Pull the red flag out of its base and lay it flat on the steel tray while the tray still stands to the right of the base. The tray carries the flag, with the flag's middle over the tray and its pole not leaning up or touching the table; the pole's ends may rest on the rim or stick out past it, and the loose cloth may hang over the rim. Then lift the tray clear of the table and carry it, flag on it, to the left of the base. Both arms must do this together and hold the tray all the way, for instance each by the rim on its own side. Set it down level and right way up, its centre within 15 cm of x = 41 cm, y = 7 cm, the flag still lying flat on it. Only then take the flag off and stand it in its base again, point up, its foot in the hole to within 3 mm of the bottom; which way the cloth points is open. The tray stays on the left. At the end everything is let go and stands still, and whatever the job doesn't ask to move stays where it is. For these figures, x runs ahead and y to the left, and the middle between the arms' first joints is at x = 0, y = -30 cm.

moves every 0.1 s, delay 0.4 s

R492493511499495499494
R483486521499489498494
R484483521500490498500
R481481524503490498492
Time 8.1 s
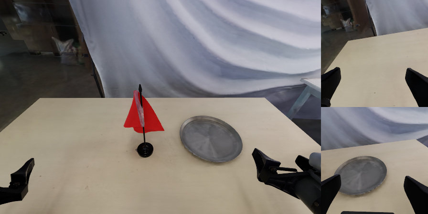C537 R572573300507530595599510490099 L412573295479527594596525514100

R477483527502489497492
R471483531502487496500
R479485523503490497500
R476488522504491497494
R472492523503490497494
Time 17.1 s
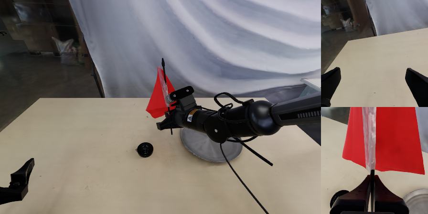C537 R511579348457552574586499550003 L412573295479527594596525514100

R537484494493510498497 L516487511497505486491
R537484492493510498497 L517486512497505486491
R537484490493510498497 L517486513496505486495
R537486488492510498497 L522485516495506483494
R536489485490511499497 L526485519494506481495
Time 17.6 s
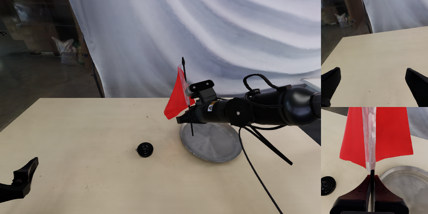C537 R530578345473567569593499537003 L416573297486534593598516508094

R524489489493508500497 L521487516496505484500
R520494492491509500497 L524488519495504484494
R519499494489510500497 L529489522493505482494
R519504497487513500497 L536490526491505480492
R517511500485513500497 L540490527490504480494
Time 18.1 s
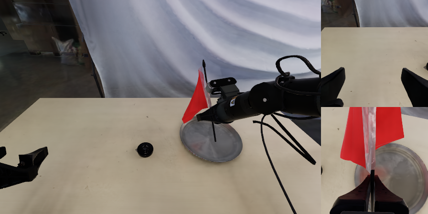C537 R545578339486579559597499525003 L423570302499544590600499501087

R510508503490509500497 L529491520493502485500
R507509505491508500497 L530494519493502487494
R507511507490509500497 L533497520492502488495
R506510508492508500497 L531497518492502489500
R507513507491508499497 L534499518492501489494
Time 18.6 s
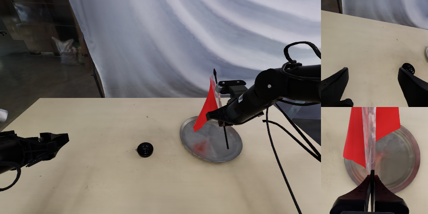C537 R553581336494591542600502510003 L436569310516555582597475497076

R507515508491507499497 L537503518491502489494
R507516508490507499497 L539505517490501488500
R509520507490506500497 L540507516490501490493
R509523507490504501497 L541508514490500490494
R508524507490503501497 L539508513490500491500
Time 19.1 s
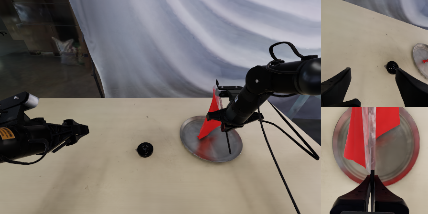C537 R557589336500597523600501499003 L448572316527564572592462500066

R505519507493502501497 L531506511493500493500
R502514507496501501497 L527504509495500494495
R501510507498500501497 L524504506496500495495
R500508507498500501497 L521504505496499495500
R500507507 L518502505497499496500
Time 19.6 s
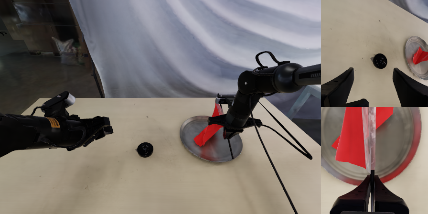C537 R562599336501600506600499493003 L462577320533572561589454505059

R500506507500500501497 L516500505498500496500
R499504508 L515500505499500497500
R499504508501500501497 L514500505499500497500
R499503508501500500497 L514500505499500497500
R499504507500500500497 L513499505499500497500
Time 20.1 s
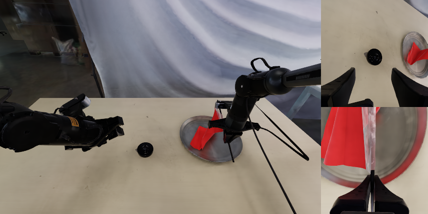C537 R563603335501600500600499493003 L467580321535574557587452510055

R499502507 L511498505
R498500507 L509497504
R497499508503499501497 L507496504
R497499508504499501497 L506495503
R497499508504500500497 L506495504
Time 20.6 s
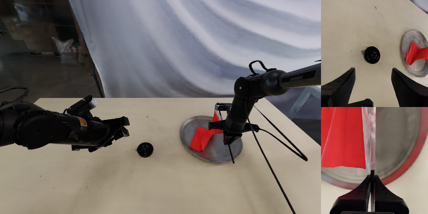C537 R564605335501600496600499493003 L470582321536576555586451511055

R497499508504500500497 L506495503
R497499506 L505496503
R497499506 L503498502
R498499505
R499499503
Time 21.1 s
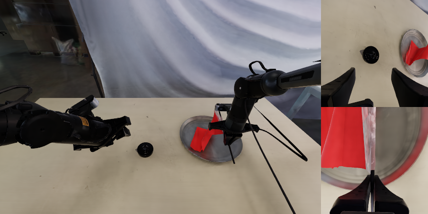C537 R564605336500600496600499493003 L471581322537575555586450510055

hold
hold
hold
hold
hold
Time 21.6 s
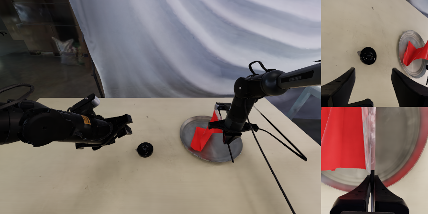C537 R564605337500600499600500493003 L472581322538574555586449510055

hold
hold
hold
hold
R500506499496500500497
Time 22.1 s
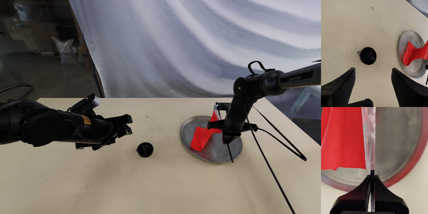C537 R563605337500600499600500493003 L472581322538574555586449510055

R500514499492500501497
R500520497489500501497
R501522493487500501497
R502519492488500501497
R502514493491500500497
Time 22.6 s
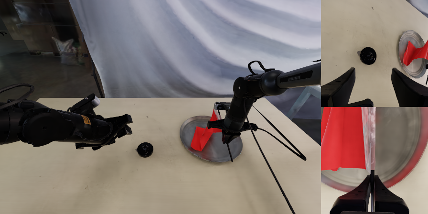C537 R563607339500600497600500493003 L472581322538574555586449510055

R503512494492499500497
R503511494493499500497
R502512493492499501497
R502512493492500501497
R502511493492500501497
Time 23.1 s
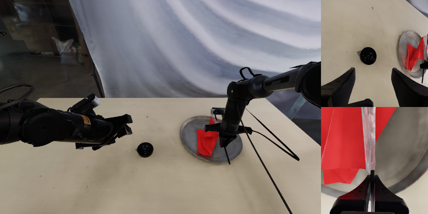C537 R563613338500599487600499493003 L472581322538574555586449510055

R503508494494500500522
R503505494495499500522
R503503494496499500516
R502502494497499500500
R502502494497499500500
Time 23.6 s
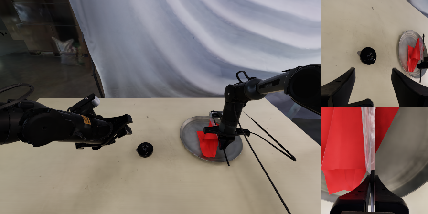C537 R563616338499598481600499492009 L472581322538574555586449510055

R502503494497499501500
R502502494497500501500
R502502496
R501501497
R500501498
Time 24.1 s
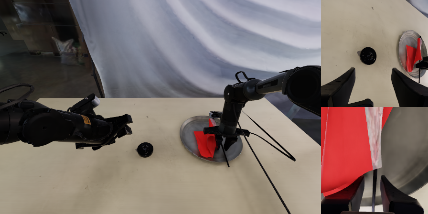C537 R563616337499598480600499493024 L472581322538574555586449510055

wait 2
R500491499505500499500 L513503506496500498494
R500481498509500499500 L526506512493500496494
R500481501510500499500 L525506511493501497500
R502477505512501501500 L527509509492501497493
R505475504513502502500 L531512509491502496493
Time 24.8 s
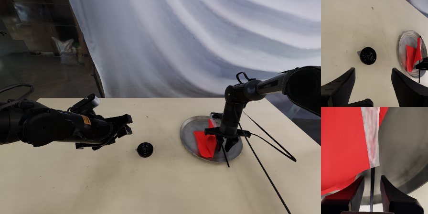C537 R563616336499598478600500493024 L473581323538575555585449511053

R507472502514503503500 L536514511489502495500
R511481502510505507500 L538516511489502495492
R513492502506506511500 L539517510489502495493
R515499501503507513500 L539517508490503495500
R515501502502507513500 L539518507490503494493
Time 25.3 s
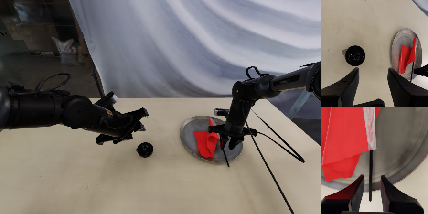C537 R565607334496599491600503491024 L487585330544577546580443518042

R514502503502507513500 L539519506490503494493
R514504502501506514500 L539519505490503494500
R514504503502506514500 L538521504491503494494
R514502503503506514500 L537522503492503494494
R514501505504506513500 L536523502492503494500
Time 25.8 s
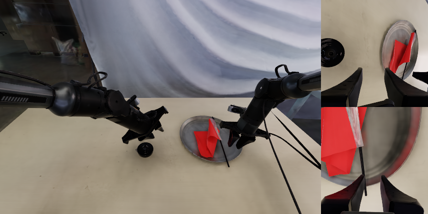C537 R572606334478597495596521480024 L503592336551578535575439525030

R518499507507508515500 L531526502494503495500
R521499508508509515500 L525526502497503497500
R517498508507507511500 L516519500498503499500
R516497508508506510500 L509509500
R516496508508506509500 L504500500
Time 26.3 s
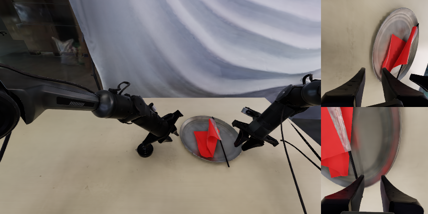C537 R578608334458591502587541472024 L517603339558577527570436531025

R517495508509506509500 L502497500
R514496507507505506500 L501498499
R511496507506504504500 L500498498
R509496506505503503500 L500499498
R509496506505503503500 L500499498
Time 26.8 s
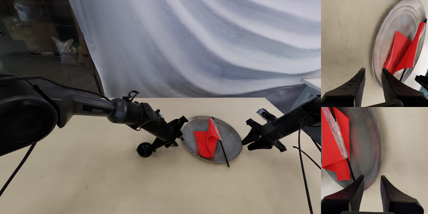C537 R585608336447584514577554467024 L520607339559577525570436531025

R509497505505503503500 L500499498
R510497505505502503500
R510497505505502503500
R507497504504502502500
R504497504
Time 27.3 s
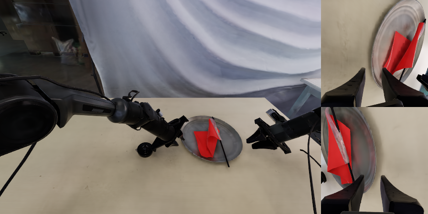C537 R589607337444579523572561467024 L521607339559577525570436531025

R501497503
R500498502
R500498502
R500498502
R501499502
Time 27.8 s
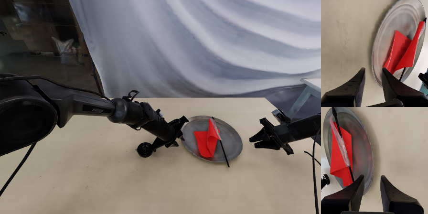C537 R591607338442577527570563467024 L521607339559577525571436531025

R500499502
R500499501
hold
R495508505 L505508503
R491515508 L509514506
R489520509 L511519508
R492517506 L508516506
R492515503 L508515506
R492514502 L509513507
R492514502 L510513508
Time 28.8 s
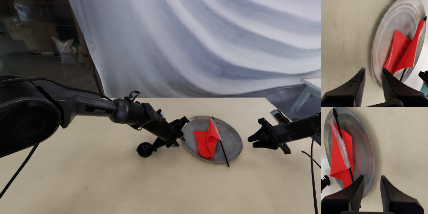C537 R589610340442577528570564468024 L523610340559577524572436529025

R493513501 L508512507
R493512501499500500494 L507511506500497499494
R493511501499500500494 L506511506500497499494
R493511501 L506511506
R495509500 L505509505
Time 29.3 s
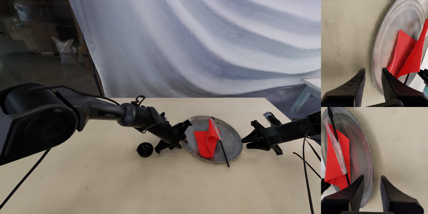C537 R587613342442577528570564468024 L525613341559577523572436528023

R496508499 L504507505
R496508499 L503507505
R497507498 L503506505
R498506498 L502506504
R498505498 L501505504
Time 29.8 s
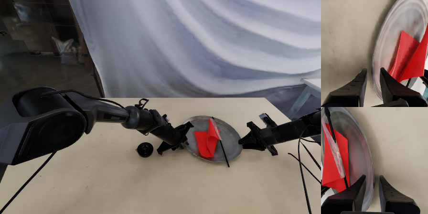C537 R585615343442576528570565468019 L527615342559577524571436529019

R498505497 L501505504
R498505498 L501505504
R499504498 L501505504
R499503499 L500504503
L500502502
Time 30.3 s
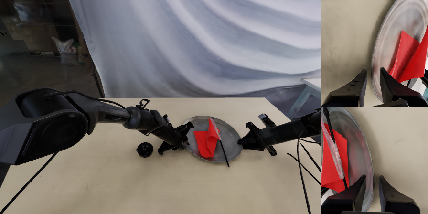C537 R585616343442577528570564468019 L527616342559577524571436529019

hold
hold
R500500500500500500481 L500500500500500500481
R500500500500500500481 L500500500500500500481
R500500500500500500493 L500500500500500500494
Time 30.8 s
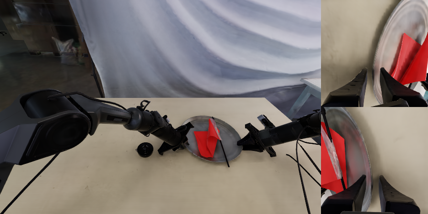C537 R584617343442577527570564468019 L528617343559577525571436530019

L500501498
hold
hold
hold
hold
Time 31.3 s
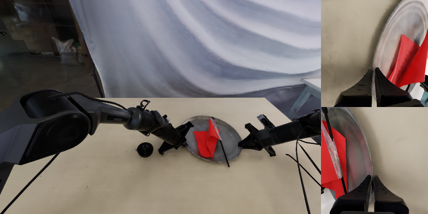C537 R584617343442577528570564470003 L528617343559576525570435531003

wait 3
R500487499 L499488499
R499474499500501500497 L499474499502501500497
R486463499501500501497 L486464497502500500497
R472455501503498500497 L473457496503499500497
R463459503504497500497 L462462495
R458465504504497500497 L458469495502499500497
R460472504504497500497 L459476496
R459478504504497500497 L459481496503499500497
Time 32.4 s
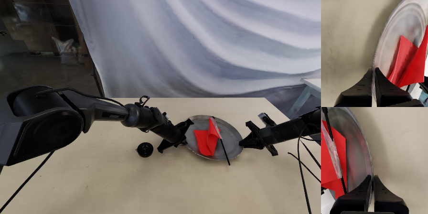C537 R579609341442577525570563467003 L523608342558577527570436532003

R458481505505497500497 L458485496503499500497
R459484505505497501497 L459487496503499500497
R459486506505496501497 L459489496503499500497
R457487506505496501497 L458491496503499500497
R459488506505497500497 L460492495
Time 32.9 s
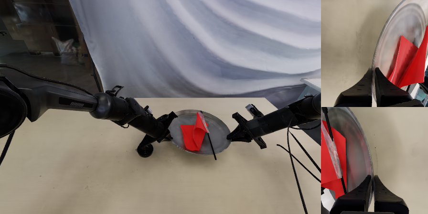C537 R564603340441578523571563469003 L507602339557577528569436535003

R458488505505497500497 L460492495503500500497
R457488506505496501497 L459492495503499500497
R459489506505496501497 L461493495503499500497
R458489506505496501497 L460493495503499499497
R457488506505496501497 L459493495503499499497
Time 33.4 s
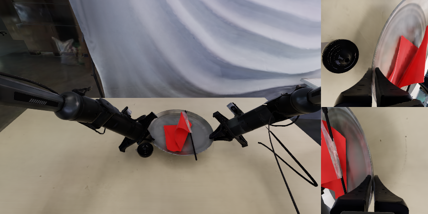C537 R545602340440578520572563472003 L489601336555577531567437539003

R458488506505497501497 L461493495503500500497
R457488507506496501497 L460492496504499500497
R456488508506496501497 L459492496504499500497
R457488508506496501497 L460493496503499500497
R456489508505496501497 L459493496503499500497
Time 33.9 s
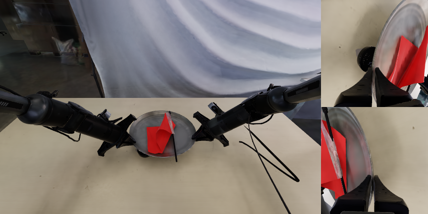C537 R530602339439578517574563475003 L474601333554578533566437541003

R455489507505496502497 L458494495503499500497
R456489507504496502497 L460494495503499500497
R455489506504496502497 L459494494503499500497
R454489506504495502497 L459493494502498500497
R456489506504496502497 L461493494
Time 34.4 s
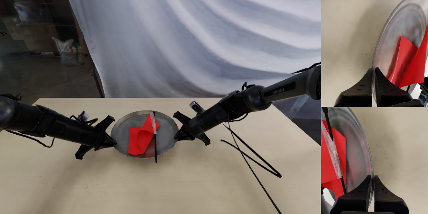C537 R513602339439578515575563479003 L457601331553577536564436543003

R455489506504496502497 L460494493502499499497
R454488505504495502497 L459494493502499499497
R455488505504495502497 L461494493502499499497
R455488504504495501497 L462494493502499499497
R455488504504495501497 L461494493502499499497
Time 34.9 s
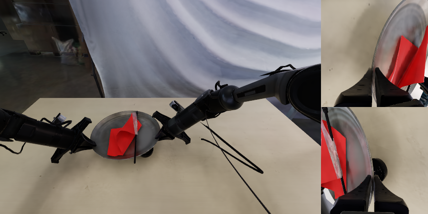C537 R495602339438577513575564482003 L440601328551577538562437546003

R456489504504496502497 L462494494502499499497
R456491505503496502497 L462496494502499499497
R454492505504496502497 L461497495
R456492505503496502497 L463498496502500499497
R457496504503496502497 L463502495502500499497
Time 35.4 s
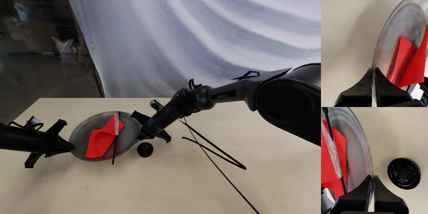C537 R477601338437577510576564487003 L423600325549577541560436549003

R457500503503496502497 L463506495502499499497
R461501503503497502497 L467507495
R461505503503497502497 L468511496
R463506503503497502497 L470513497502500499497
R467506504503497502497 L473513497
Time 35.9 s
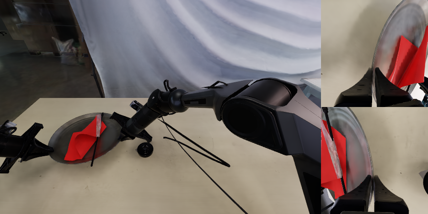C537 R460604338436577507576564490003 L407603323546577543558436551003

R476501503503498502497 L482507498
R483501504503498501497 L488507499
R487502504503498501497 L492508500501501498497
R488503504503498501497 L494509500
R490501505503498502497 L495507500
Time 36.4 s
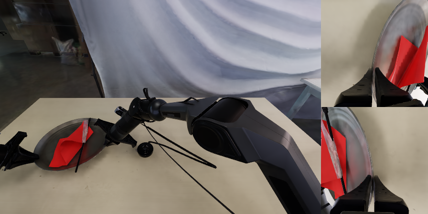C537 R447611338436577506576564492003 L394610321545577544556437553003

R492497505503498502497 L497503501
R494496506503498502497 L499502502502502499497
R496498505503498502497 L501504501
R497501504502498501497 L502506500
R497503503 L502508499
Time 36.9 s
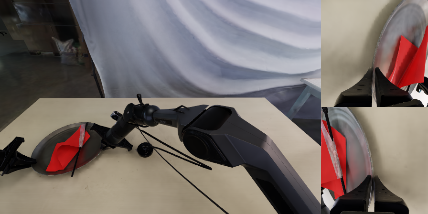C537 R444615338437577505577564492003 L391614320545578544556437554003

R497504502 L502509498
R498503501 L503507497
R499502500 L504506496
R499502499 L504505496498501498497
R499501499 L504505496498501498497
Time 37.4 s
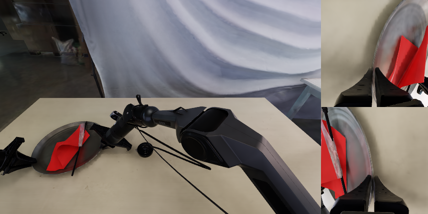C537 R443616339436577506576564493003 L390616322545577546556436552003

R499501499 L504505496498502498497
R499501499 L504505496498501498497
R499501499 L504504496
L504504496
L504503496
R499501498 L503502497
R500500498 L503502497
